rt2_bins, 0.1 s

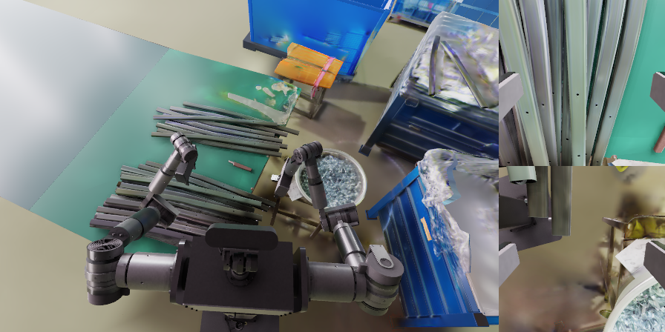R 449 -147 132, -1 15 -99, 96 -27 -5, 80. L 474 267 162, 1 0 -100, 98 -19 1, 80. Camera -127 -9 1345, 49 0 -87, 5 -100 3

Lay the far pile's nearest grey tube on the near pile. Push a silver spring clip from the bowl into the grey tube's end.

1 128 128 128 128 128 128 0 128 128 128 128 128 128 0
